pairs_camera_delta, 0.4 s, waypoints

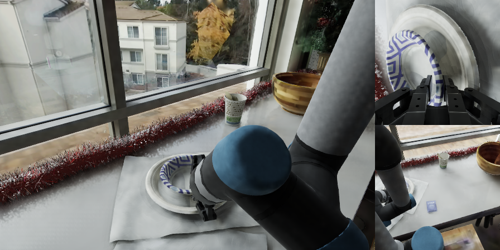R 20 151 491, -19 40 90, 15 91 -38, 16. Camera 390, 3 -89 -45

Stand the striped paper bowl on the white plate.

position x=+5 y=-9 z=-16 rotation rx=-0.1 ry=+0.1 rz=-0.4 grip=+1
